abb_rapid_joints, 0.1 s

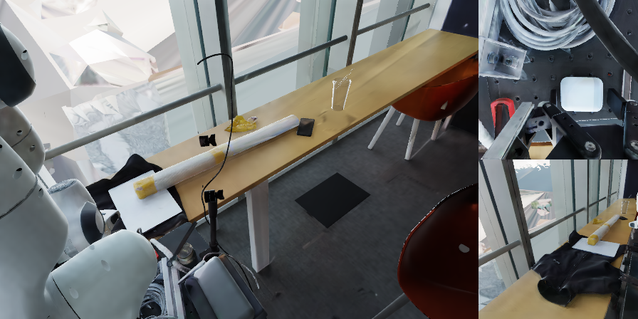R joints 12 10 -12 -169 9 169 -10, 257 -17 84, -20 0 -98, -1 100 0, 66. Camera -299 -121 863, 65 -39 -66, -57 -82 -7
MoveAbsJ [12.0,9.8,-11.9,-169.1,9.5,168.6,-10.3], vmax, fine, tool0;
g_MoveTo 66.4;

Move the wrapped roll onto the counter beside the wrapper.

MoveAbsJ [15.2,4.2,-17.1,-169.4,3.2,163.5,-5.9], vmax, fine, tool0;
g_MoveTo 66.0;
